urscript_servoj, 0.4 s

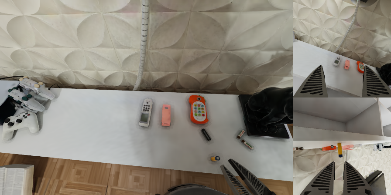R joints -31 -53 -92 -100 -145 -39 33, 436 7 70, 81 57 -13, -56 82 11, 28. L joints 123 -18 -13 -166 -19 29 -12, 342 276 228, 92 2 -39, 14 -94 30, 119. Camera 408 233 565, 47 11 -87, 9 -99 -8
servoj([-0.5477, -0.9310, -1.6042, -1.7471, -2.5279, -0.6776, 0.5773]) # right
rq_move(196) # right
servoj([2.1387, -0.3064, -0.2182, -2.8904, -0.3288, 0.5113, -0.2120]) # left
rq_move(2) # left

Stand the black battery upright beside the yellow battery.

servoj([-0.3485, -1.0131, -1.5807, -2.0795, -2.2561, -0.2204, 0.6481]) # right
rq_move(193) # right
